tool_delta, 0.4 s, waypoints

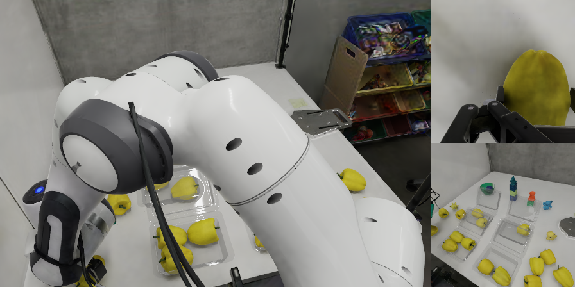R -345 823 405, 3 100 0, 88 -2 -48, 75. Camera 860, 0 66 75, 100 0 0

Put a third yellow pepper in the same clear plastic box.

R497497500502499503460
